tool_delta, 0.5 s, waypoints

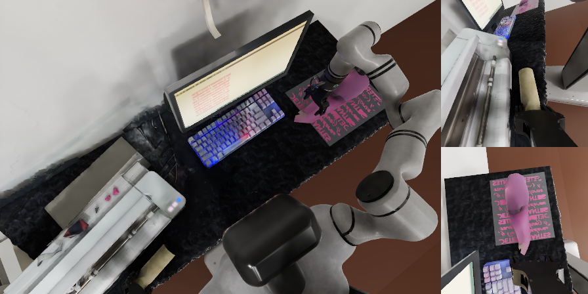R 313 821 411, -1 100 0, 45 0 -89, 63. L -238 905 -140, 15 83 54, 69 31 -66, 43. Camera 934, 0 95 30, 100 0 0

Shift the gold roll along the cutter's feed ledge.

R500500500500500500501 L529463450500500500457
